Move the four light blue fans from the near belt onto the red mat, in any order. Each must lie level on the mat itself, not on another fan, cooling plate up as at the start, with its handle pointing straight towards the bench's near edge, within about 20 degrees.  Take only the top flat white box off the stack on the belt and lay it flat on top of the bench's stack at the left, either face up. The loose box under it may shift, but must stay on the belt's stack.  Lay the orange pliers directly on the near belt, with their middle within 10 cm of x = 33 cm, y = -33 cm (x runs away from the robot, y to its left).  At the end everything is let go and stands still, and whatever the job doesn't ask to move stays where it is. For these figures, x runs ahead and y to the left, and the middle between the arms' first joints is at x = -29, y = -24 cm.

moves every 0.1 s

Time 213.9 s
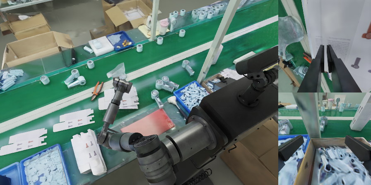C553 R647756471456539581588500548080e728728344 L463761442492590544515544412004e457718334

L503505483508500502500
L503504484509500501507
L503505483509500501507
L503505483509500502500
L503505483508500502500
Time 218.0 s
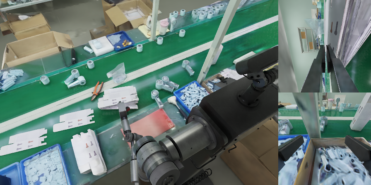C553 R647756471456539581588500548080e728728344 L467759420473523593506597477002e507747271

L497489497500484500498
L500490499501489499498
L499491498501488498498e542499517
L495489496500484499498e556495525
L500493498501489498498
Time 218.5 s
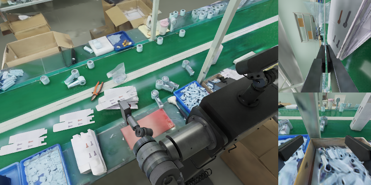C553 R647756471456539581588500548080e728728344 L466753419452523585511597480002e533747281

L498493497501489498498
L494490494500484500498e544489525
L498493496501488499498e521495514
L499494497500490500498
L495490494500485500498
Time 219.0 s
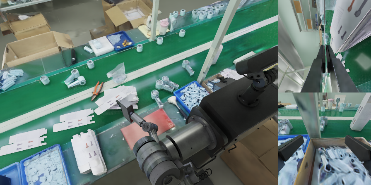C553 R647756471456539581588500548080e728728344 L463749415433523571515597483002e548744289

L497493497501489499498e490504508
L501496502e485506499
L500498502
hold
hold
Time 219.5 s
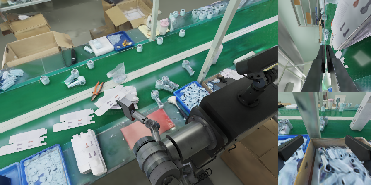C553 R647756471456539581588500548080e728728344 L462747415429522567516597485002e545745291

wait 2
L497502496499498499498e499500500
L488506486499493498498e497501500
L478510474499487496498e495502500
L471511461499481495498e492502501
L469510452500477495498e491503501
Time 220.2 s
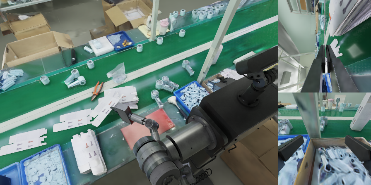C553 R647756471456539581588500548080e728728344 L452752401417529548527596489002e543745291

L471508447501476497498e490503501
L475505447502477498498e490503500
L481502451502479499498e491503501
L488499461502483500498e493502502
L493499477501490500498e495501502
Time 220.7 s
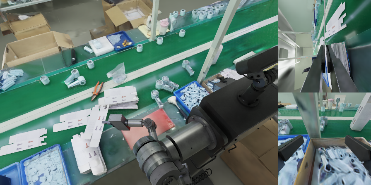C553 R647756471456539581588500548080e728728344 L442754377406531515532595503002e539746291

L497499492500496500498e498501501
hold
hold
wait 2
L495502492499496500498e498500502
L482507474498487500498e492502510
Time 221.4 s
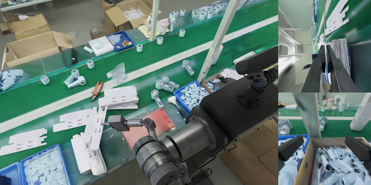C553 R647756471456539581588500548080e728728344 L440755372405531508531595504002e538747293

L471510453496476501498e485502520
L468507439495469502498e480502527
L475503438496468503498e479501529
L485500447497472503498e482500525
L493498467497482502498e488499518
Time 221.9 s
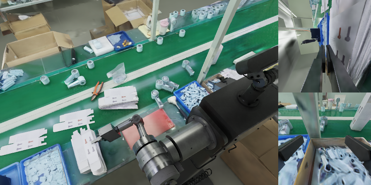C553 R647756471456539581588500548080e728728344 L429758343413527459524596511002e530747304

L497498488499493501498e494499509
hold
hold
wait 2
L498507500e498500500
L496521499e496501499
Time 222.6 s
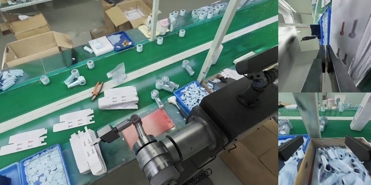C553 R647756471456539581588500548080e728728344 L428760341414526455523597512002e528747305

L496524498e496501498
L498513498e497500499
L500503499
hold
hold
hold
